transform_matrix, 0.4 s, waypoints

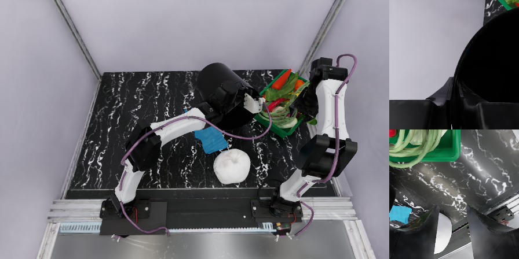R 301 -385 220, 19 -17 -97, -69 -73 -1, 39. L 434 -166 264, 73 -65 -21, -33 -7 -94, 6. Camera -183 8 936, 52 1 -86, 0 -100 -2
right matrix: 0.701 -0.687 0.189 0.301 -0.666 -0.726 -0.170 -0.385 0.254 -0.007 -0.967 0.220; gripper: 0.039
left matrix: -0.602 -0.332 0.726 0.434 -0.753 -0.066 -0.655 -0.166 0.265 -0.941 -0.210 0.264; gripper: 0.006

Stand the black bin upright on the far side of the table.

right matrix: 0.702 -0.687 0.190 0.301 -0.666 -0.727 -0.168 -0.385 0.253 -0.008 -0.967 0.220
left matrix: -0.524 -0.462 0.715 0.477 -0.701 -0.242 -0.671 -0.112 0.483 -0.853 -0.197 0.323; gripper: 0.000
